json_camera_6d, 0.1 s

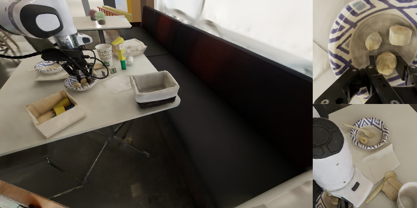R -362 -119 640, -3 73 69, -100 0 -5, 37. Camera 381, 3 -73 -69
{"arm": {"position": [-0.362, -0.119, 0.640], "rotation": [0.037, 0.689, -0.724, -0.999, 0.002, -0.050], "gripper": 0.037}}

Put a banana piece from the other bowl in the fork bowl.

{"arm": {"position": [-0.364, -0.116, 0.634], "rotation": [0.039, 0.689, -0.723, -0.999, 0.003, -0.051], "gripper": 0.038}}
